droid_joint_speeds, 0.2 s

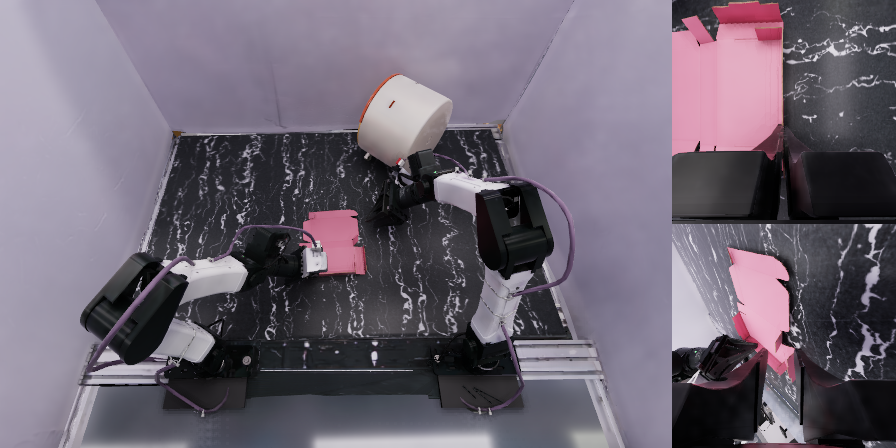R joints 14 113 71 -23 -41 31, 359 -89 62, 15 71 -69, -4 -69 -72, 30. L joints -32 84 27 10 39 43, 210 71 29, 12 -81 -57, -99 -5 -13, 1. Camera -127 16 856, 51 0 -86, -1 -100 0

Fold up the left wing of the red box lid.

[0.02, 0.08, -0.08, 0.18, 0.03, 0.05, 0.67, 0.00, 0.00, 0.00, 0.00, 0.00, 0.00, 1.00]
